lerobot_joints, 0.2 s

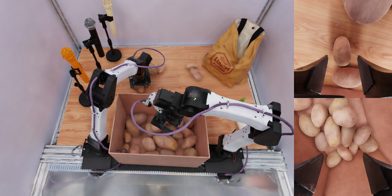R joints 75 81 84 -73 4 11, 79 -42 218, 17 31 -93, 89 -46 1, 91. L joints -29 119 88 -46 -12 -40, 374 117 35, 29 8 -95, 22 -98 -1, 66. Camera -200 15 947, 48 6 -88, 3 -100 -5
{"right_j1.pos": 74.7, "right_j2.pos": 81.3, "right_j3.pos": 84.3, "right_j4.pos": -73.0, "right_j5.pos": 3.8, "right_j6.pos": 11.5, "right_grip.pos": 100, "left_j1.pos": -29.1, "left_j2.pos": 119.1, "left_j3.pos": 87.8, "left_j4.pos": -46.0, "left_j5.pos": -12.2, "left_j6.pos": -39.8, "left_grip.pos": 73}

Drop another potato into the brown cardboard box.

{"right_j1.pos": 74.8, "right_j2.pos": 81.7, "right_j3.pos": 84.2, "right_j4.pos": -73.5, "right_j5.pos": 3.8, "right_j6.pos": 11.6, "right_grip.pos": 100, "left_j1.pos": -28.6, "left_j2.pos": 120.1, "left_j3.pos": 85.7, "left_j4.pos": -41.7, "left_j5.pos": -13.0, "left_j6.pos": -40.1, "left_grip.pos": 72}
